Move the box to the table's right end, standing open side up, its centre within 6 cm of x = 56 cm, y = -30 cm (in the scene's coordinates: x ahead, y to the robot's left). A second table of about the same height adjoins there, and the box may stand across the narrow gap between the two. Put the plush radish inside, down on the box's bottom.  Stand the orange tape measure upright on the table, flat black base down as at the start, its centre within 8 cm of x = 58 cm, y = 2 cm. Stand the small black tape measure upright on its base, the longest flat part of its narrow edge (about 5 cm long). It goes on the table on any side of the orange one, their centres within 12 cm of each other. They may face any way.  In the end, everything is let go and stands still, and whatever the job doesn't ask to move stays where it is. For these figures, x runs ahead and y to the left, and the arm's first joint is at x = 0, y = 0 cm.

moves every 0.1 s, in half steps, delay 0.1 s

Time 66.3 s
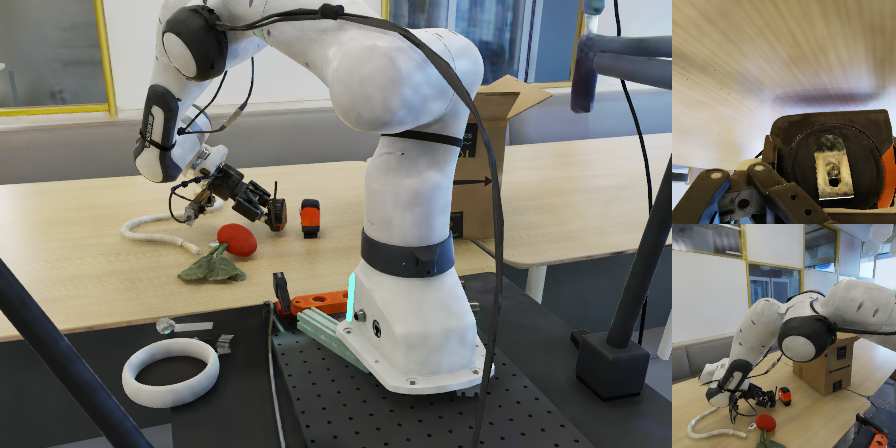C521 R472613564580560495508497600068e465504480

R496508509
R496502507
R498498503
R499496502
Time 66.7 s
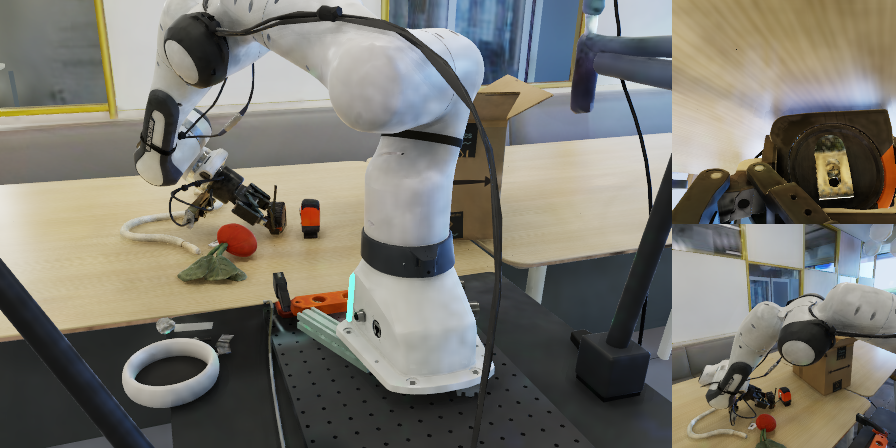C521 R472614565580560496508496600068e466506481

R503494499
R504494498
R504496498
R503496495
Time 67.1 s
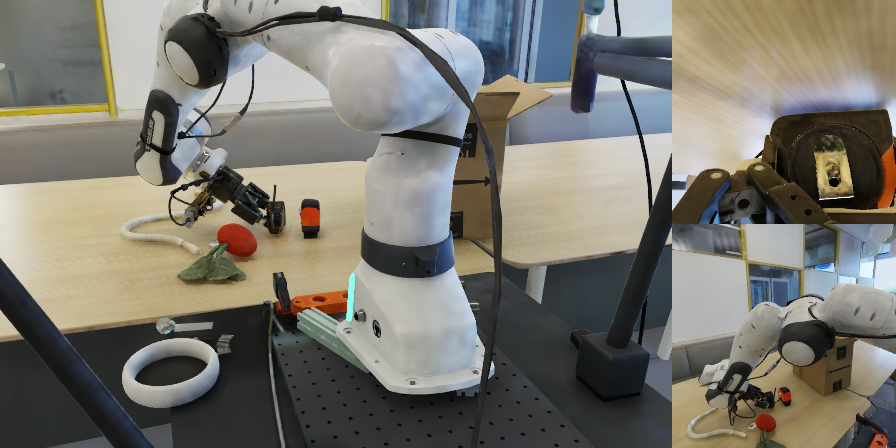C521 R472614565580560496509496600068e466506481

R503496495
R503496495
R502496497
R501498496
R499498497
hold
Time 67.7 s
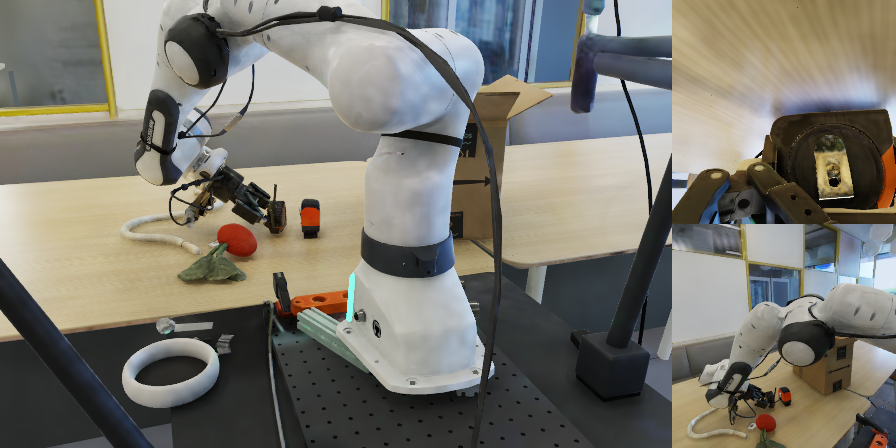C521 R472614565580560495509496600068e466506481

R499498497500498500521
R501498498500498500521
R501498498500500500521
R501500498499500502514
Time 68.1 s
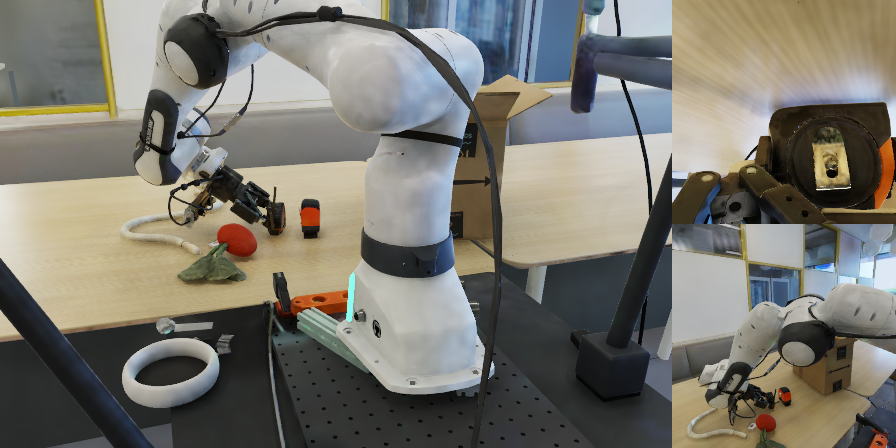C521 R472613565580560496508496600083e465506481

R502502497499500502505
R502504497
R502504497
hold
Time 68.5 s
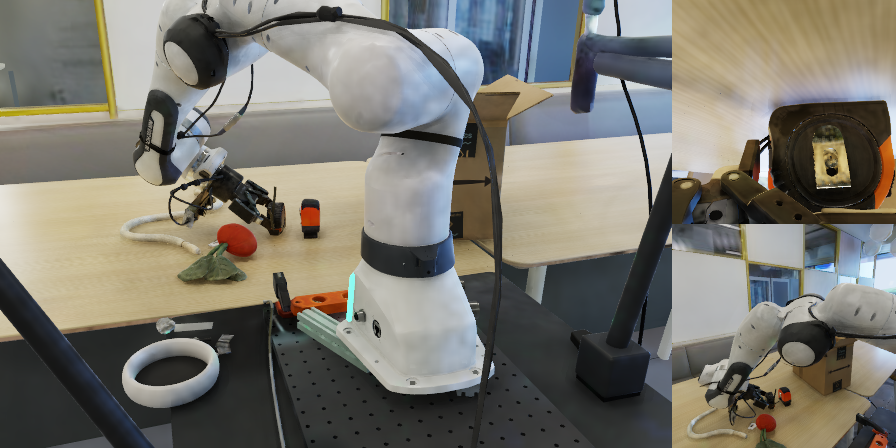C521 R472613565580560496509496600089e465506481

hold
hold
hold
hold
hold
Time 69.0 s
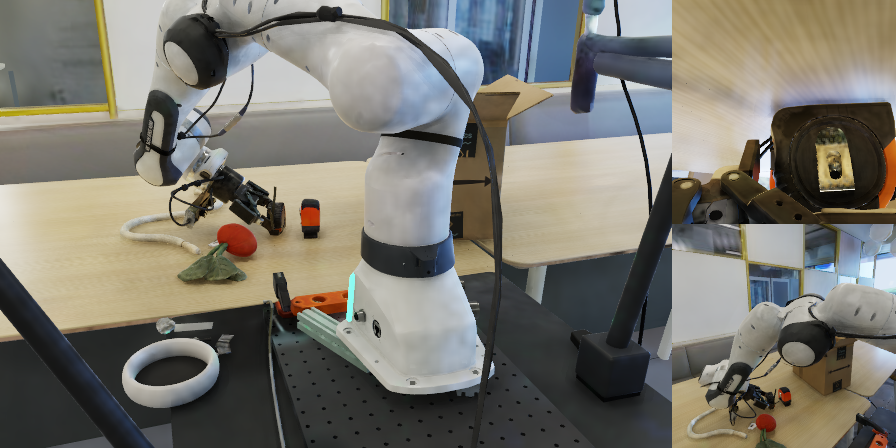C521 R472614565580560495509496600089e465506481

hold
hold
hold
hold
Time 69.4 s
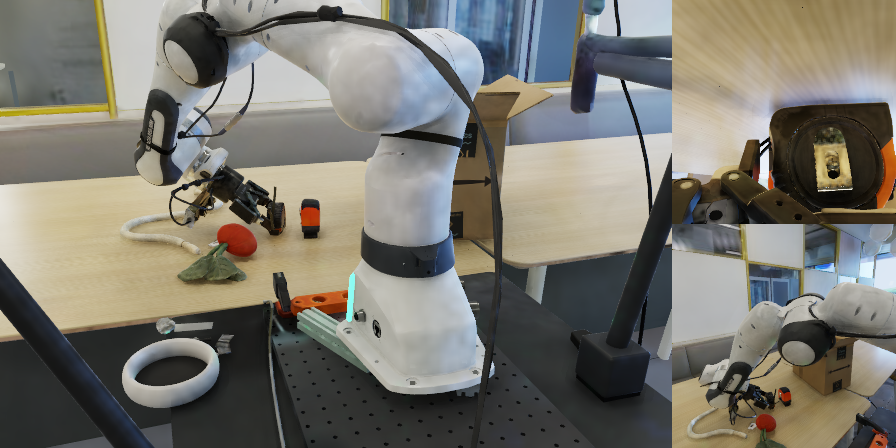C521 R472614565580560496509496600089e465505480

hold
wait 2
R480482501
R461462501
R439438498496494502500
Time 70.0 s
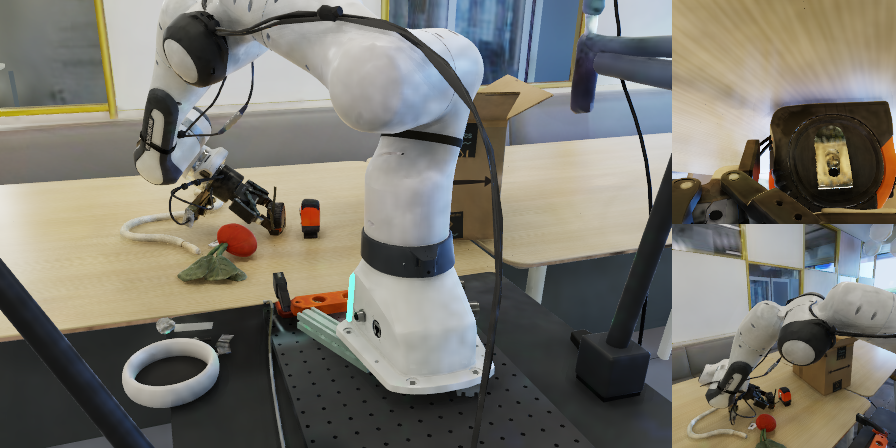C521 R471613565579561496508496600089e465504480

R425418494494490506500
R434422476485472516500
R451432458477456523500
R476448439469440532500
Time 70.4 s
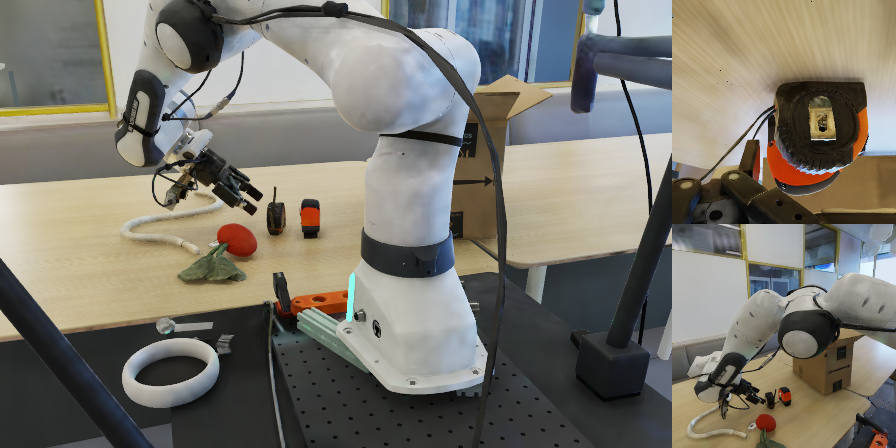C521 R459603564574567502496501600089e465495475

R497456421464428536500
R510458408462424540500
R526462392459422540500
R538470384457422539500
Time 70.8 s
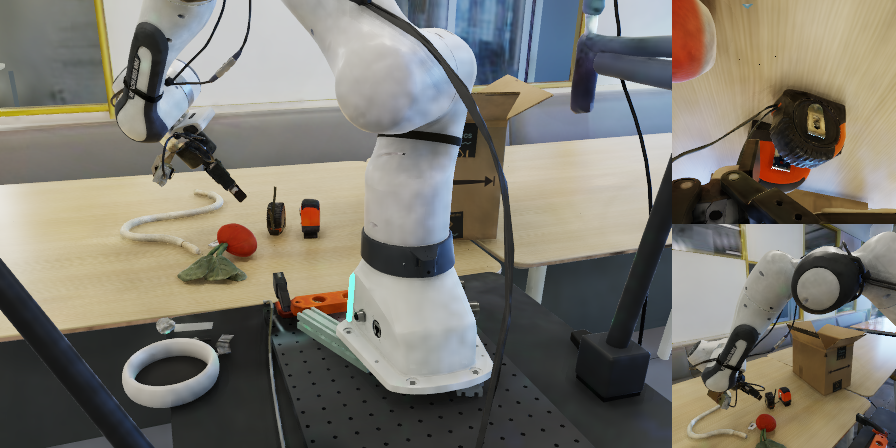C521 R452596558555582516457511590089e472473468

R541474383457420539500
R528470396461418541500
R517458413462418542500
R510452423464420543500
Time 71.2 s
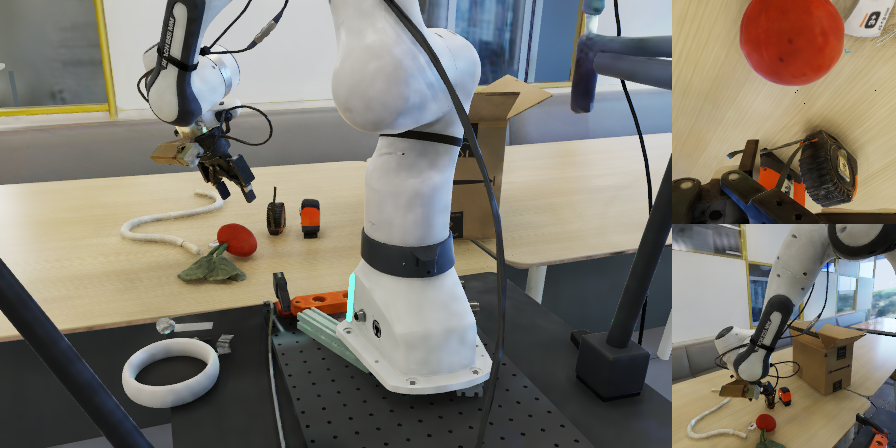C521 R454595541530595514422516560089e488454462

R507452428464422543500
R506458444470434538500
R507466457476444532500
R506478480486464522500
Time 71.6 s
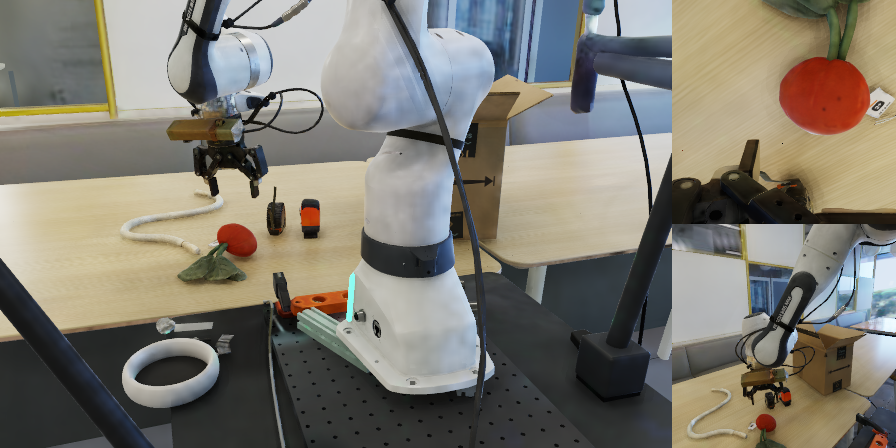C521 R453589529506600502403505526089e502446458

R505488496494482513500
R503494509498492506500
R501498513
R500500514
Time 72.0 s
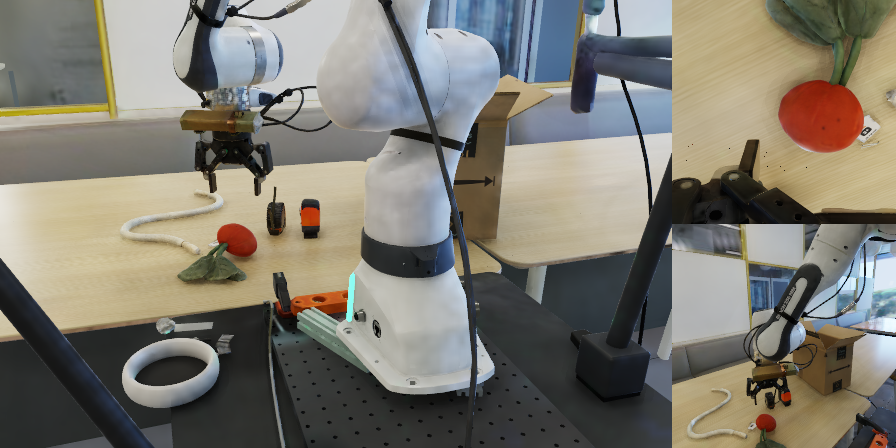C521 R454588527500600500401500517089e506444456

R501500517
R502500518
R499500516
R497500512
